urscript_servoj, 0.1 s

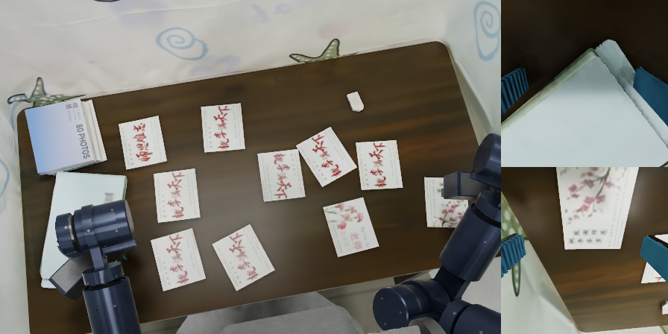R joints 125 -118 106 113 -43 -124 -19, 307 -456 94, 18 -4 -98, 22 98 0, 92. L joints -90 -113 -85 109 -153 113 146, 294 287 24, -5 3 -100, -61 79 5, 80. Camera 82 31 1211, 31 -6 -95, -18 -98 0
servoj([2.1854, -2.0602, 1.8451, 1.9744, -0.7436, -2.1712, -0.3266]) # right
rq_move(0) # right
servoj([-1.5795, -1.9742, -1.4868, 1.9036, -2.6782, 1.9660, 2.5533]) # left
rq_move(32) # left

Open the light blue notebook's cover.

rq_move(3) # right
servoj([-1.5835, -1.9735, -1.4900, 1.8906, -2.6787, 1.9640, 2.5509]) # left
